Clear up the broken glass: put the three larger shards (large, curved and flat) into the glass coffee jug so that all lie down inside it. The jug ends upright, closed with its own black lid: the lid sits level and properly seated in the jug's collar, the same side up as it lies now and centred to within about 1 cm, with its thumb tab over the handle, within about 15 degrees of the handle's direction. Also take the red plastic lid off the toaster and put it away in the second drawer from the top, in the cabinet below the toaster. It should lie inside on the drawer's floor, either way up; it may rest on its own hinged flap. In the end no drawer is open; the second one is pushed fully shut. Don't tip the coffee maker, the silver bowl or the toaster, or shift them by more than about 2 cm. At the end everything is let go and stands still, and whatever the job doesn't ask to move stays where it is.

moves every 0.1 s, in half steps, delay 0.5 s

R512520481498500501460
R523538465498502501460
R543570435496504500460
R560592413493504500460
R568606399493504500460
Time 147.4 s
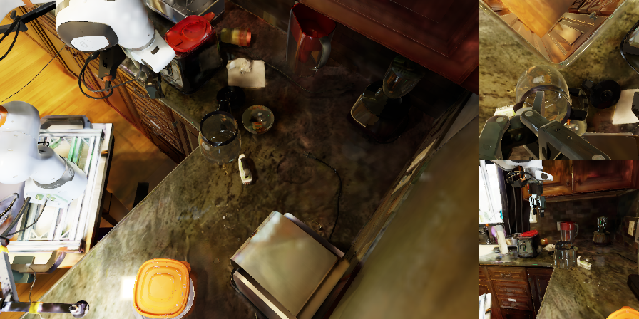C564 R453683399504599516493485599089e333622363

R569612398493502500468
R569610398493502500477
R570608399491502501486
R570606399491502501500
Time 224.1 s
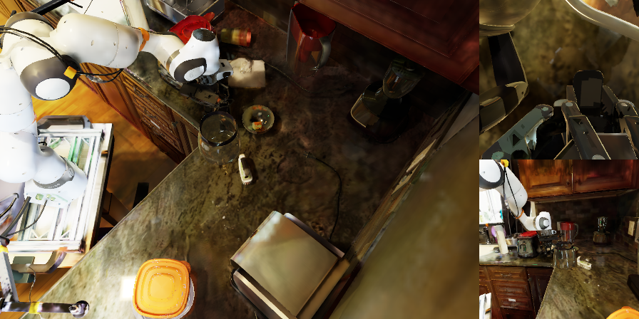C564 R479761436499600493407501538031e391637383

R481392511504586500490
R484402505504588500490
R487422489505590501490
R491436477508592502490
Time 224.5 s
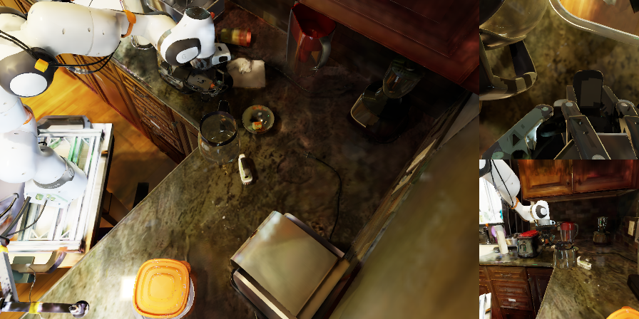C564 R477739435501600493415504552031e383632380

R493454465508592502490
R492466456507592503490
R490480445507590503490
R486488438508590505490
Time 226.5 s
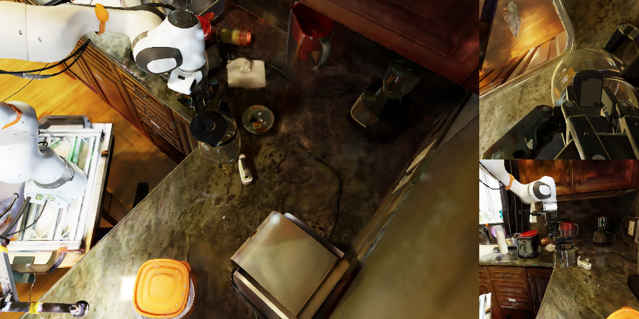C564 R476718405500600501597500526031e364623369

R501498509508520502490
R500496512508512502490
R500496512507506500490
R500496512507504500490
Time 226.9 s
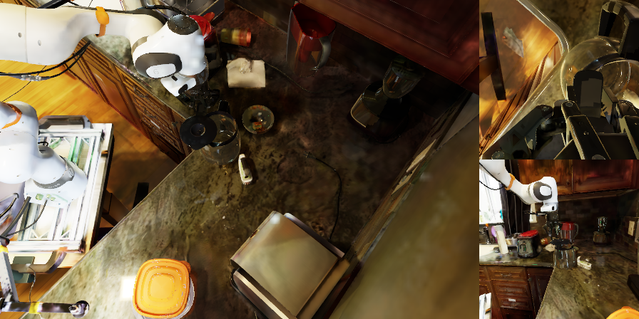C564 R476719403501600503599500490031e363623368

R500496512507502500490
R500496512507502500490
R502498511505500501490
R501498506
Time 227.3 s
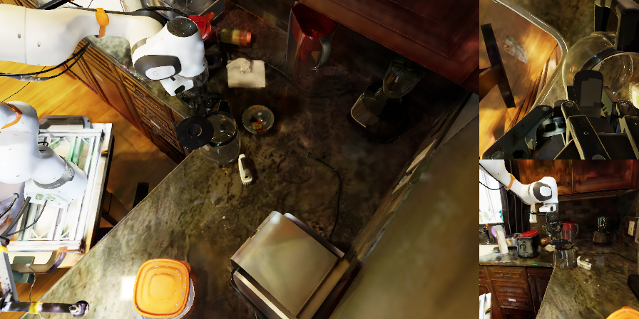C564 R476720403501600504598500482031e363623368

R502500503
hold
hold
hold
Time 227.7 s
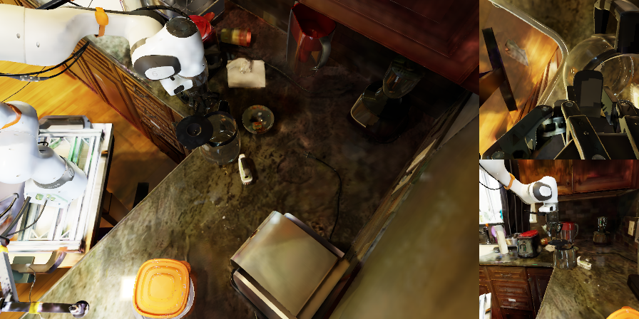C564 R476719404501600506598500480031e363623368

hold
hold
hold
hold
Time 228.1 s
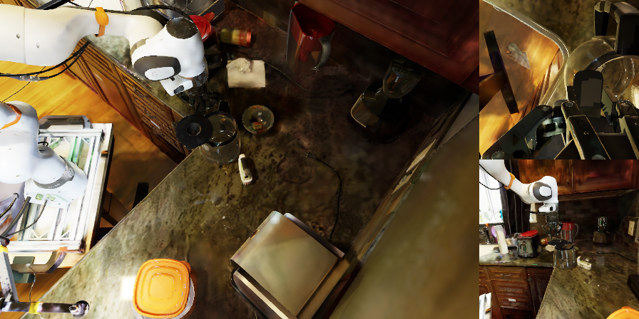C564 R476719404501600507598501480031e363623368

hold
hold
R524502513
R546504526
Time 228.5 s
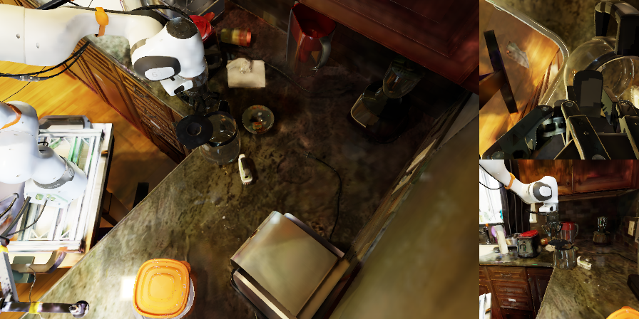C564 R476719404501600507598501481031e363623368

R574510542500498500490
R595520553501496502490
R591530550
R580536543
R555538530
R535534519
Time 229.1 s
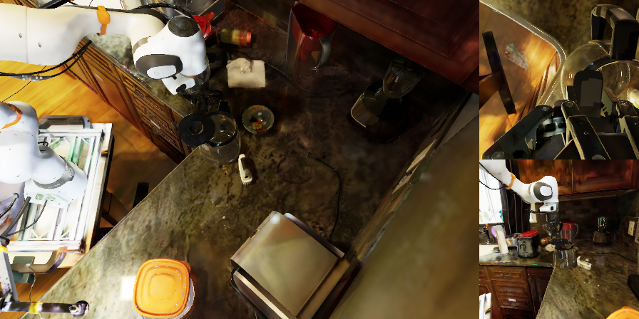C564 R480718407502600507598500482031e367624369

R520528509
R510522505
R507518503
R507518503
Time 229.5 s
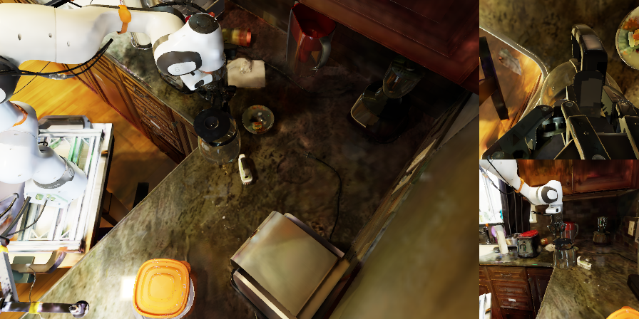C564 R491723413501600508599500484031e377627372

R504518502
R504518502
R503518501
R501516502
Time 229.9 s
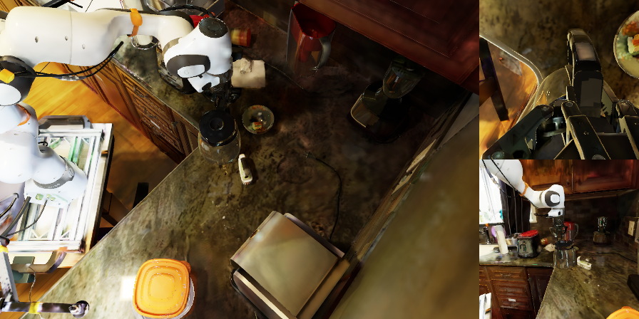C564 R493726414500600508599501484031e381629373

R501514502
R500510500
R500510500
R500510500
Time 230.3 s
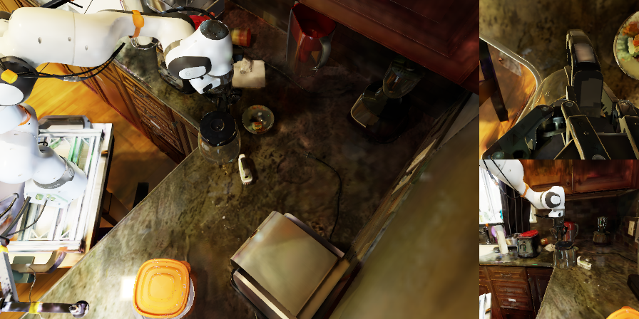C564 R493728414500600508599501484031e382630373

R500510500
R500510500
R499508498
R498506497
R500502496
R500500496
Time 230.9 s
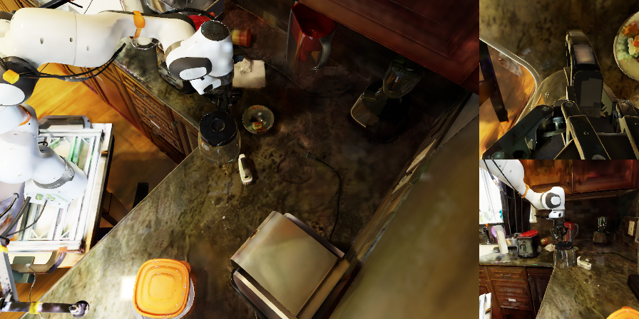C564 R493729414500600508599501484031e382630373

R500500496
R498500497
R498500497
R498500497
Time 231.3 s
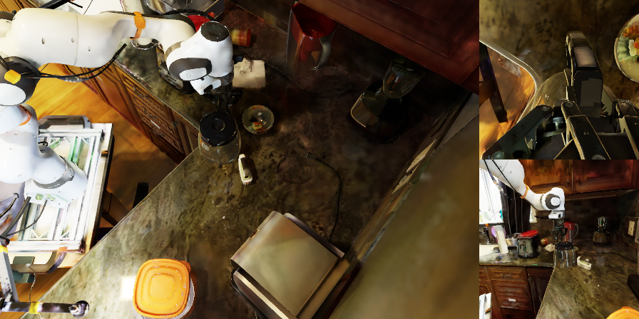C564 R493730415500600508599501484031e383630373

R498500497
hold
hold
R497500499498500501514
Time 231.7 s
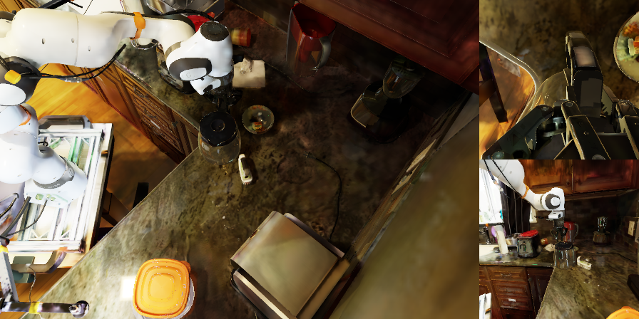C564 R493730415501600508599501483031e383630373

R497500499498500501509
R497500499498500501509
hold
R501494502
R501494502
R501494502
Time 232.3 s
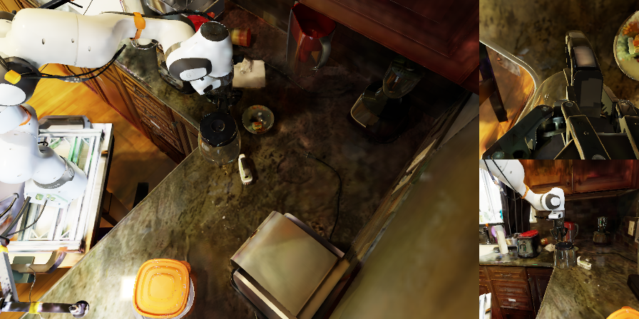C564 R493730414500600507599501483037e383630373

R501494502
R501494502
R501494502
R501494502
R495466503
R490436506
R477436512490472503490
R465446516479444508490
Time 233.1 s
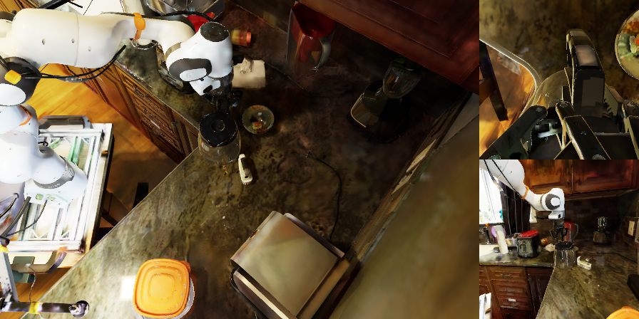C564 R493730414500600507599501483040e383630373

R454476521471420510492
R451502527468410512500
R450518525466404513500
R452526524465402516500
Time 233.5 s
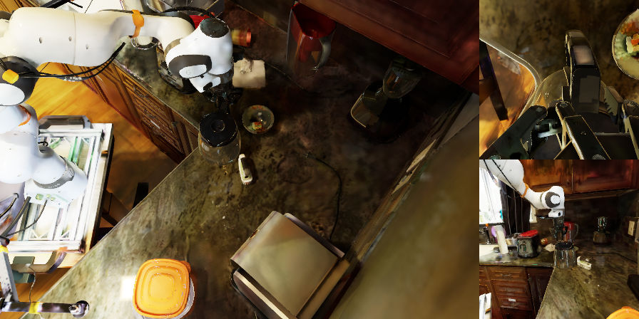C564 R493724414500600506599501485038e382630374

R454532521464400517500
R454536516464400517500
R442554512470400520500
R425568508478400525500
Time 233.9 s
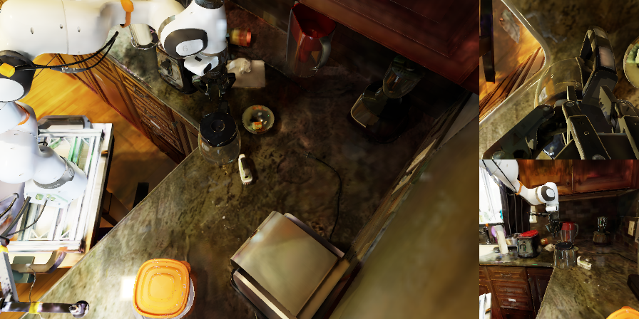C564 R485720418497599488597506524030e380629376

R408598490489402532500
R397618476500404535500
R389632462508406537500
R383636456512408539500
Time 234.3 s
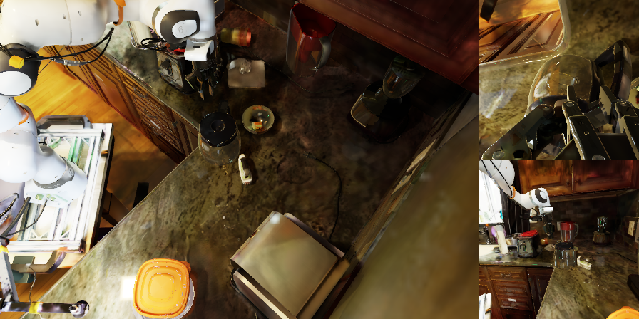C564 R478724421501595469574520565030e379629379

R374636461513410541500
R369634472516410542500
R372624493513408534500
R378614506513406525500
